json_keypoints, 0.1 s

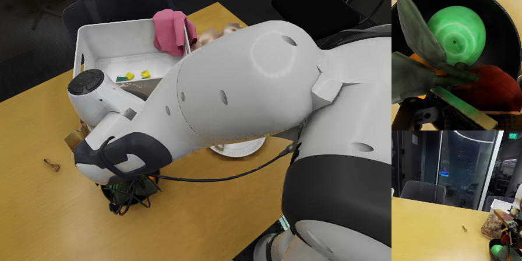R 478 160 70, -2 1 -100, 100 -2 -2, 84. Camera 127 204 763, 37 -32 -87, -66 -75 0
{"arm": {"points": [480.1, 158.9, 190.2, 425.6, 161.1, 71.3, 529.7, 158.8, 69.1]}}

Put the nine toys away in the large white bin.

{"arm": {"points": [475.9, 152.8, 194.2, 443.8, 153.2, 74.3, 507.4, 151.8, 74.1]}}
